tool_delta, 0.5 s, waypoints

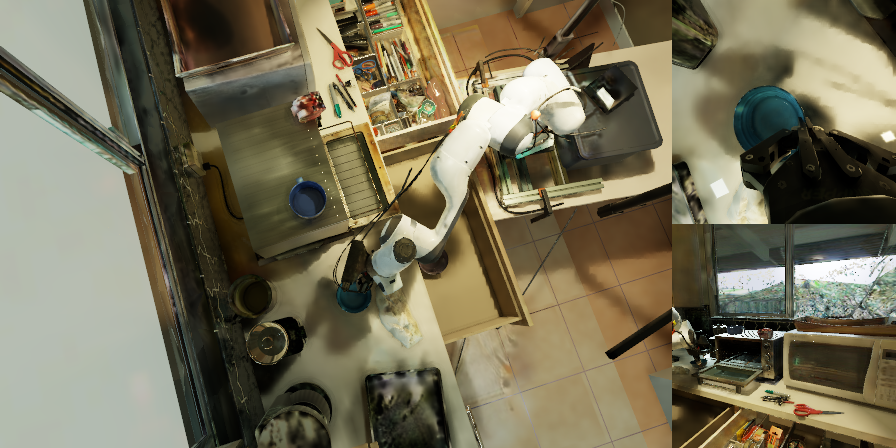R 76 1500 83, -33 93 -18, 27 28 92, 4. Camera 1773, 0 98 18, 100 0 0

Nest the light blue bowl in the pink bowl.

R507492471500500500496
